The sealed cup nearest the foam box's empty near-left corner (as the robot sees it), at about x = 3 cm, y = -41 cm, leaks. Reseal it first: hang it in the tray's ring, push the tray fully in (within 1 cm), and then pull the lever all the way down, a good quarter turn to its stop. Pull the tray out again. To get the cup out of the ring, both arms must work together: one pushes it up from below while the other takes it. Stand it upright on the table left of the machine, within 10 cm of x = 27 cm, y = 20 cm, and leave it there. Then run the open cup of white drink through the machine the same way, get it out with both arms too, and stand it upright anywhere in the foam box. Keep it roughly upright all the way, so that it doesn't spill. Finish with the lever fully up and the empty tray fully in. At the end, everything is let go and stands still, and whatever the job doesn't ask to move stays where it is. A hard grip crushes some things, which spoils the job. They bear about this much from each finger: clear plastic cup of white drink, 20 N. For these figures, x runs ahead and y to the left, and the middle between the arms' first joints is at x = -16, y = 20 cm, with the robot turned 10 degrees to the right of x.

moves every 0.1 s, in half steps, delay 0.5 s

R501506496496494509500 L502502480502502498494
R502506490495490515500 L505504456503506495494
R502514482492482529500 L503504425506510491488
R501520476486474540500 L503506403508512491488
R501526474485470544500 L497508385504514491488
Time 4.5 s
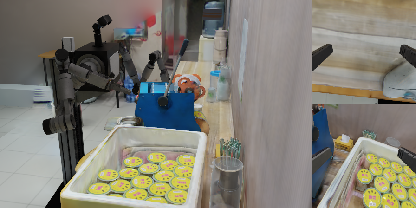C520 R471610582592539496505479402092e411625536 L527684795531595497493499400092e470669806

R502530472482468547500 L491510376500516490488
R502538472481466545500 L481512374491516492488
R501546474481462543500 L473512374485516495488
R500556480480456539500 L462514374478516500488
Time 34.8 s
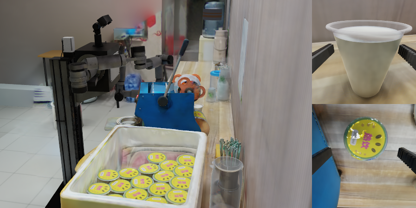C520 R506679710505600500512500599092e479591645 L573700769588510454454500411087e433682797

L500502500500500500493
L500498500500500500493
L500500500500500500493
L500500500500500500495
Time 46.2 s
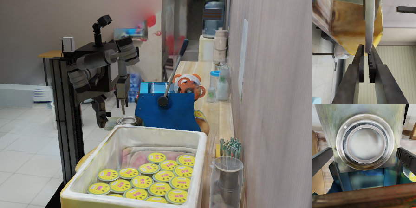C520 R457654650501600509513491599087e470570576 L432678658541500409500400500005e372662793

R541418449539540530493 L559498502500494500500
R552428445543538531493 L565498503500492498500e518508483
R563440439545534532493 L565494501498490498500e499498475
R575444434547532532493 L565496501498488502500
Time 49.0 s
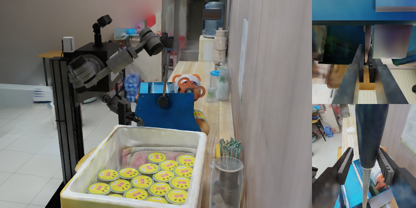C520 R512569630530536588594503467031e435582540 L476678659563501422500400500005e388671779

R381600494485444444500
R397610495488450451500
R417612495492456460500
R435614497493460466500
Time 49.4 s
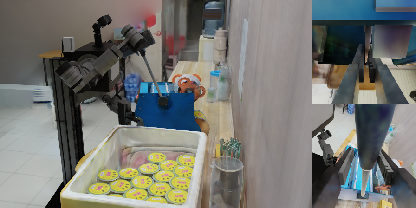C520 R478576629511545589587453513030e423585536 L476678659563501422500400500005e388671779

R454600497495468473500
R468586496496476479500
R480564498497484487500
R490544500498488491500
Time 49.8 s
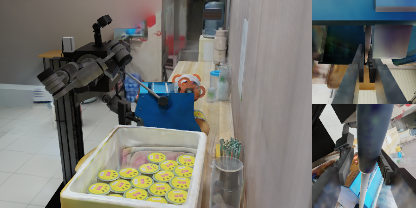C520 R453598629495553585546426549030e406591533 L476678659563501422500400500005e388671779

R494530499499492494500
R496522499499494496500
R498514498
R500500500500500500500
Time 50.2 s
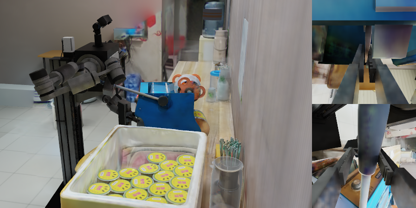C520 R443618629487557581518421558030e396593533 L476678659563501422500400500005e387671779

R500500500500500500500
R502512490492500498500
R503488496
R503482496
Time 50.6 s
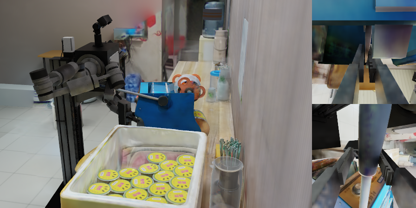C520 R443622629485556581512419558031e395593534 L476678659563501422500400500005e387671779

R502480498
R502490500
R502490500
R500492500
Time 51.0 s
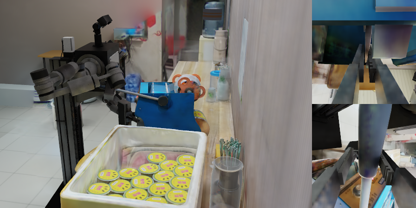C520 R443621629485557581513420559031e396593534 L476678659563501422500400500005e387671779

hold
hold
hold
R496512497500502502500
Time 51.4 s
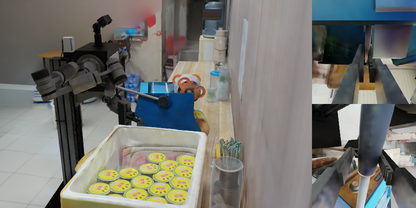C520 R444618629485558580513421559031e398593533 L476678659563501422500400500005e387671779

R493522493499504506500
R495520495500500502500
R496516497
R496514497498496498500
R496514499
